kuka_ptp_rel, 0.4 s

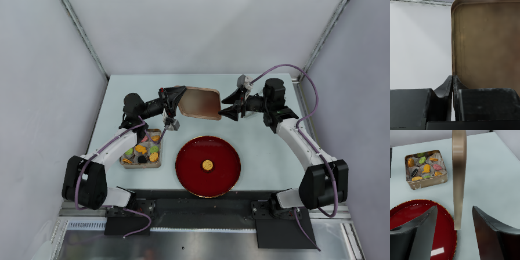R joints 13 81 64 0 -62 -16, 332 -78 290, 24 96 -15, 97 -25 1, 50. L joints -18 80 50 41 54 76, 360 73 353, 31 -94 13, -3 -14 -99, 2. Camera -169 6 959, 51 3 -86, 2 -100 -2

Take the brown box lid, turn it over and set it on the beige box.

R: PTP_REL {A1 0.81, A2 0.55, A3 0.16, A4 0.74, A5 0.77, A6 0.45}
R: GRIP(50.0)
L: PTP_REL {A1 -0.04, A2 -0.02, A3 0.06, A4 -0.09, A5 -0.07, A6 0.01}
L: GRIP(0.0)
